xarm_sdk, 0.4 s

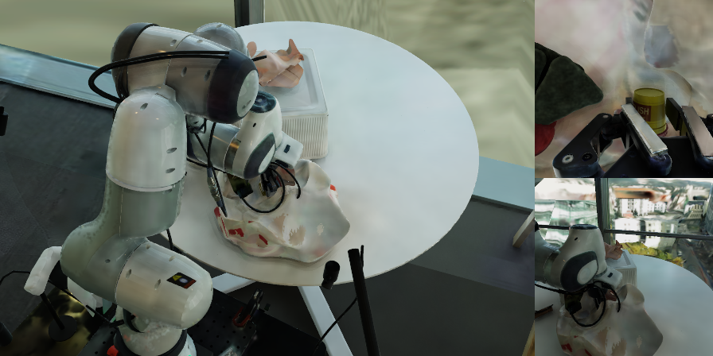R 502 49 36, 15 2 -99, 63 77 11, 41. Camera -307 -410 1200, 55 31 -77, 50 -87 1
arm.set_servo_cartesian([502.4, 48.6, 36.4, 173.4, 6.1, 140.0])
arm.set_gripper_position(417)

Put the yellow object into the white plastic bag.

arm.set_servo_cartesian([515.0, 50.0, 34.3, 172.2, 6.3, 140.4])
arm.set_gripper_position(18)
